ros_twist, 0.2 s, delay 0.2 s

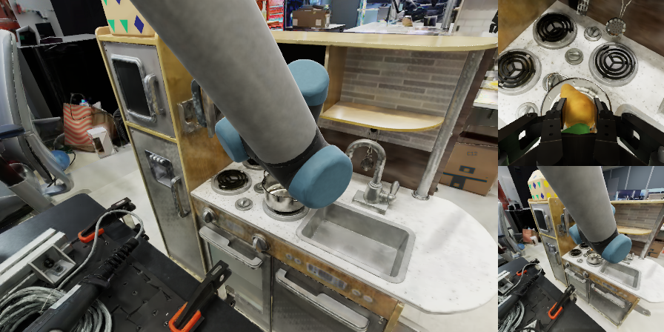R 707 -21 160, 43 33 -84, 62 -79 1, 32. Camera 212 -320 516, 63 56 -54, 64 -77 -4

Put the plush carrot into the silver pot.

twist: {linear: {x: -0.002, y: 0.000, z: -0.058}, angular: {x: 0.00, y: 0.00, z: 0.00}}
gripper: {position: 0.000}
